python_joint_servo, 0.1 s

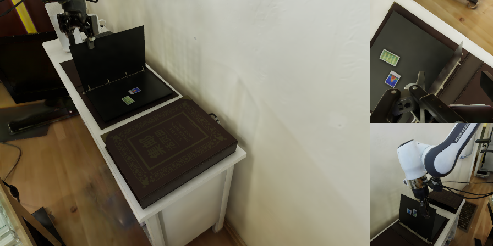R joints 5 28 20 -116 -16 128 13, 486 216 201, -20 -14 -97, -39 92 -5, 76. Camera 182 -589 570, 50 52 -69, 70 -72 -3
arm.servo_j([0.086, 0.494, 0.353, -2.027, -0.273, 2.230, 0.234])
arm.gripper.move(0.076)

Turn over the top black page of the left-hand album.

arm.servo_j([0.282, 0.619, 0.266, -1.804, -0.376, 2.082, 0.573])
